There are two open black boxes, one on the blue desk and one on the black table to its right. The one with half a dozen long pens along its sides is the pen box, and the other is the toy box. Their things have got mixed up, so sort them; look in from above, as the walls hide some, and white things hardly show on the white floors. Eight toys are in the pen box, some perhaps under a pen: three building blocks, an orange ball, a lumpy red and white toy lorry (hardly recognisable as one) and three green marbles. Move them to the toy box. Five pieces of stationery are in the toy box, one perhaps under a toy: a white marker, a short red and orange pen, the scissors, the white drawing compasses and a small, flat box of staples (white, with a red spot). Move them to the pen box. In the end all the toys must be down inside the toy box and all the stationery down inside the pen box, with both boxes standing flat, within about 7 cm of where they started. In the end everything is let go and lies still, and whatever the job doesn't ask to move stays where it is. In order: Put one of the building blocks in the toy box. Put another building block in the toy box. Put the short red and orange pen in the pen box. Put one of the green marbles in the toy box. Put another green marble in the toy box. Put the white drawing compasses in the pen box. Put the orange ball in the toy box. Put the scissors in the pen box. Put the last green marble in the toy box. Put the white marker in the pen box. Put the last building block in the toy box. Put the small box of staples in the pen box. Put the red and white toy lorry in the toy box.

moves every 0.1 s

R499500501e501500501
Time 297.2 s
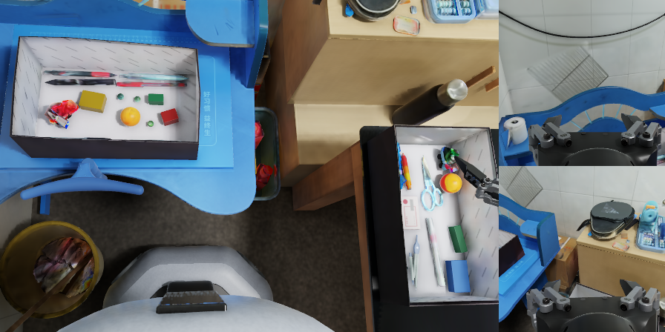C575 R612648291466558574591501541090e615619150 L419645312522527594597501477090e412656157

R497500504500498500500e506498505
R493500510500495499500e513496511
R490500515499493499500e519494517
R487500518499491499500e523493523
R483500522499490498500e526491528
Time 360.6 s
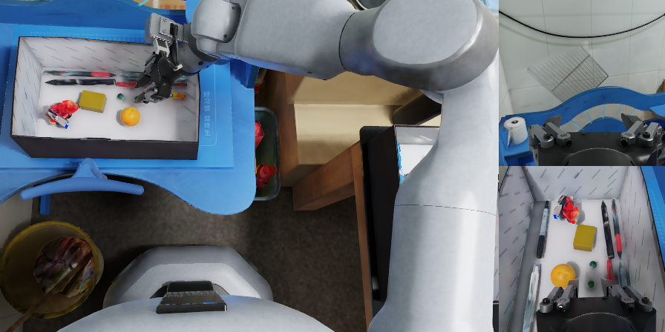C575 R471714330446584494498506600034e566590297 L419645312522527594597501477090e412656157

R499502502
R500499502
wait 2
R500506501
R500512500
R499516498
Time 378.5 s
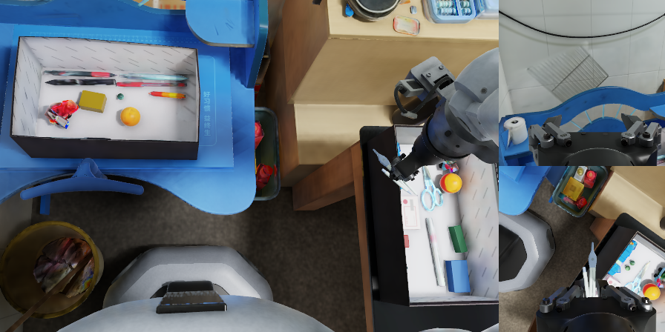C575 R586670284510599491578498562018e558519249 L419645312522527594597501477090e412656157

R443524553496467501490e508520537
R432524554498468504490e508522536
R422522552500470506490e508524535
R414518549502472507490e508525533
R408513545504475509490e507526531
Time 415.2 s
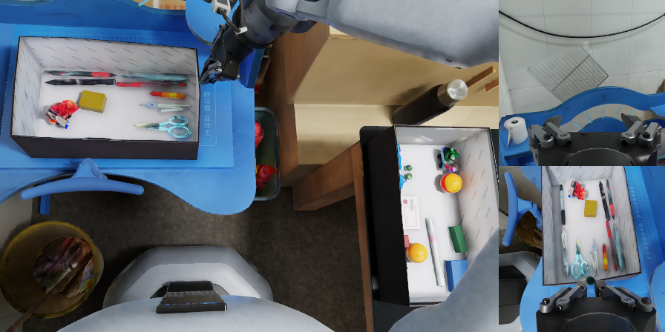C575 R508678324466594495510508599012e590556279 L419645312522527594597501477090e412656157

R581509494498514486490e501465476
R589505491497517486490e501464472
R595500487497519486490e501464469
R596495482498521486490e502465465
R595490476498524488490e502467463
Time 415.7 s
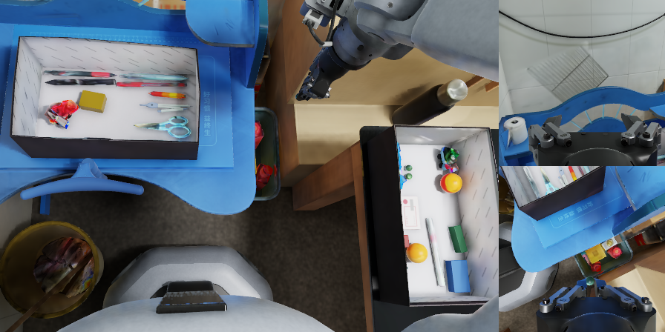C575 R554678318488599499544507589012e591538264 L419645312522527594597501477090e412656157

R590487471498525490490e501469461
R583486467499525491490e501473461
R572485464499524493490e501477462
R561486463499522496490e502481465
R550488467500520497490e501485469
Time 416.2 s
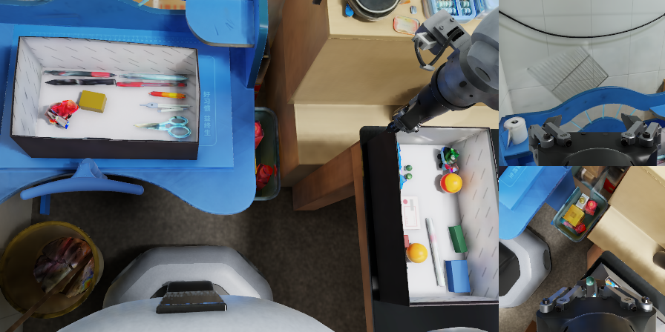C575 R591671302499600499578501563012e592526246 L419645312522527594597501477090e412656157

R538491471500517498490e501489474
R525494477500512499490e501492480
R515497486500507499490e501496488
R506499494e500498495
R502499499
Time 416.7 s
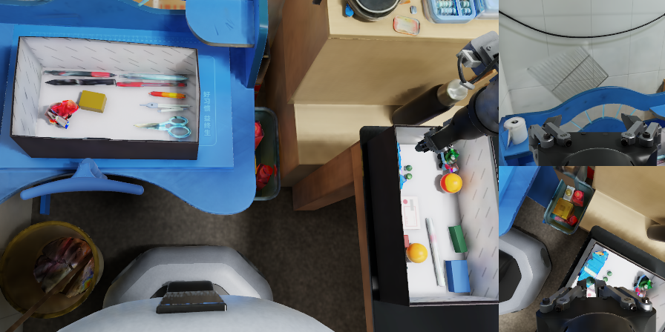C575 R600669294500600500586500550012e594524239 L419645312522527594597501477090e412656157

hold
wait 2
R506510503e507506506
R520536508500499501490e524524523
R537567508e542546537
R551586499e550561538
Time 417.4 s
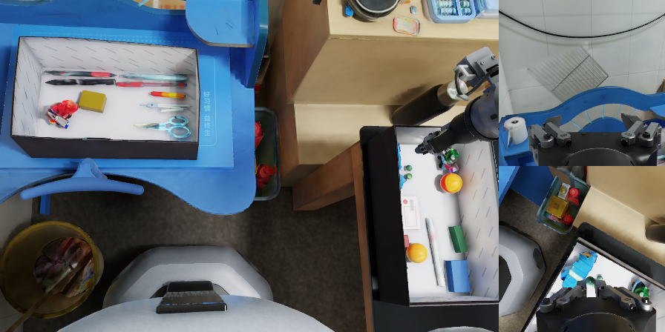C575 R611687296499600500586501552012e603534247 L419645312522527594597501477090e412656157

R551583488500502499490e544560528
R537557485e529542515
R517524491e512518506
R505505500
R502500502
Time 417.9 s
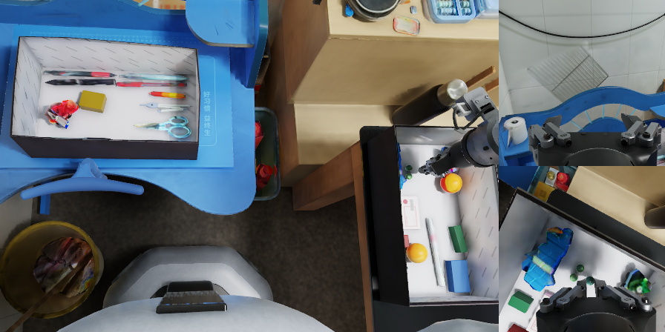C575 R622706292500600500587500550012e614549254 L419645312522527594597501477090e412656157

R501501502
hold
hold
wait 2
R501503500
R501506500
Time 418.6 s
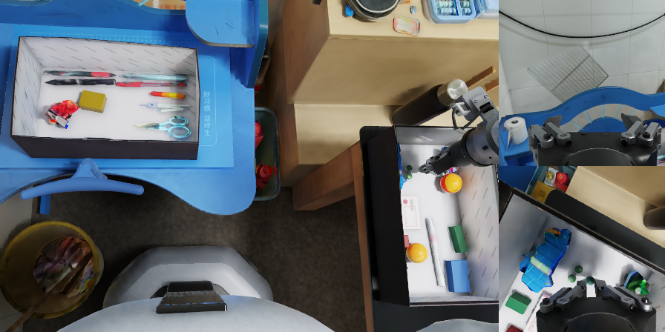C575 R623707293500600500587500550012e614550255 L419645312522527594597501477090e412656157

R500507500
R499505499
R499503500499500500516
R499501500499500500516
R500500500500500500513
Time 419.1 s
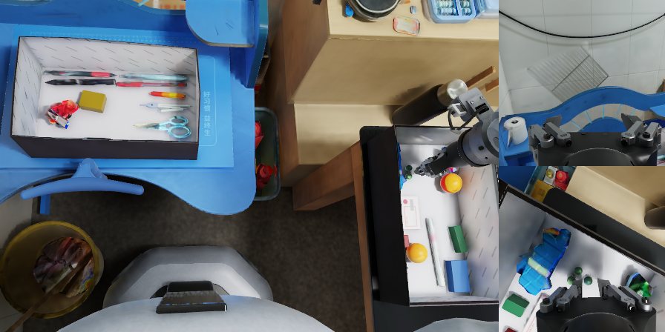C575 R623709293500600500586500550025e615551256 L419645312522527594597501477090e412656157

hold
hold
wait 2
R500493498
R499486498
R500471492
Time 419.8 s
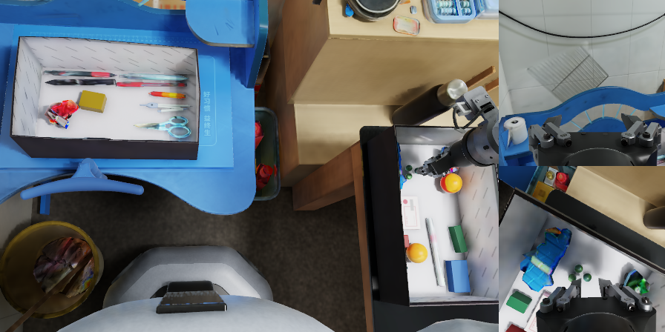C575 R623704292500600500587500550027e614548253 L419645312522527594597501477090e412656157

R500461485
R501464479
R500472475
R499486483
R499496494
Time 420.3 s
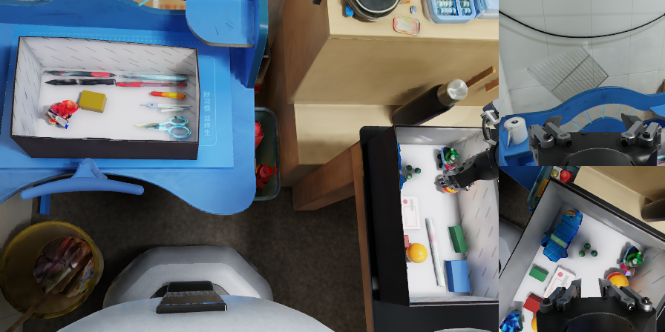C575 R623691284500600500587500550027e609536243 L419645312522527594597501477090e412656157

hold
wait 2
R500501498500501501500e501500499
R503507492502502502500e503502497
R506514484505504503500e507504495
R506519474507507504500e511506492
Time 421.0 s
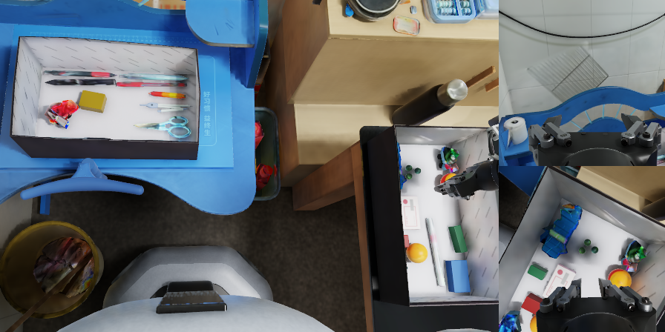C575 R625695280497600506588500547027e611538242 L419645312522527594597501477090e412656157

R505521467509509505500e513507490
R504521463510511506500e515509489
R503518460510513506500e515511489
R502514461511515504500e515511488
R502510463511515503500e514511489
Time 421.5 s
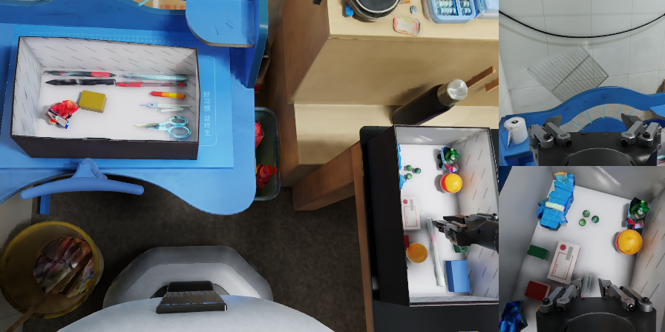C575 R627703264492596528596500528027e618542237 L419645312522527594597501477090e412656157

R500507465509515503500e513511490
R502504470508514502500e511509492
R501501477506511501500e508507494
R501501485503506500500e504504496
R500500494e502501498
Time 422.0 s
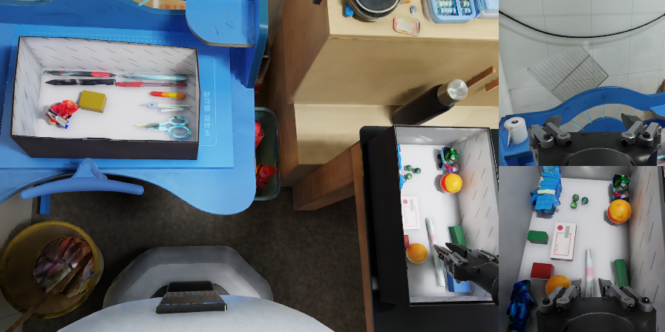C575 R628704253496591540599500511027e622546233 L419645312522527594597501477090e412656157

hold
hold
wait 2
R501506501
R501512501
R501516500
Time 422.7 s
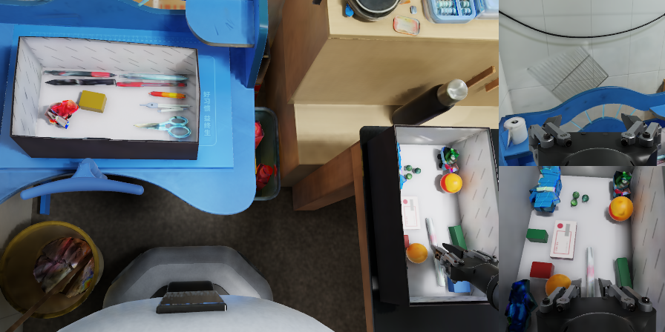C575 R627707253496591541599500511027e624548232 L419645312522527594597501477090e412656157

R501510499e508507488
R501505499e505502487
R503502502
R503502500500501500474
R502501500500501500474
